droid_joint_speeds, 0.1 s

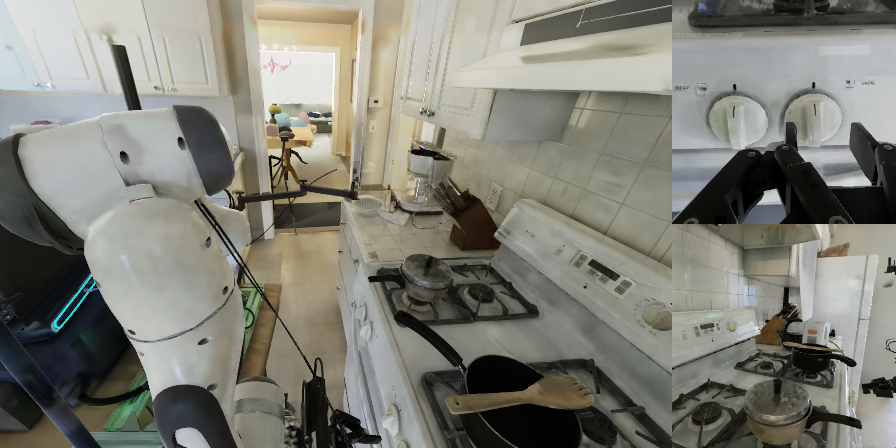R joints -76 33 19 -144 114 121 2, 410 -258 -33, 92 10 -37, 10 -99 -1, 43. Camera 306 -519 614, 2 88 -47, 100 -1 3

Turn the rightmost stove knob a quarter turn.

[0.00, 0.05, 0.00, 0.03, 0.01, -0.02, -0.02, 0.50]
